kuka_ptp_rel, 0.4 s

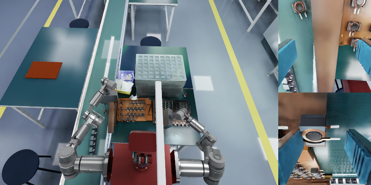R joints 144 -73 25 73 77 -66 -47, 399 -137 34, 0 55 -84, -100 1 0, 46. L joints -148 -97 124 -52 -31 111 -39, 482 259 162, -14 -2 -99, 10 -99 0, 67. Camera -107 18 1342, 53 1 -85, 3 -100 1

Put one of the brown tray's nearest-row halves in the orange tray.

R: PTP_REL {A1 -0.15, A2 -0.52, A3 -0.34, A4 -0.94, A5 -0.23, A6 0.32, A7 -0.01}
R: GRIP(25.7)
L: GRIP(65.2)
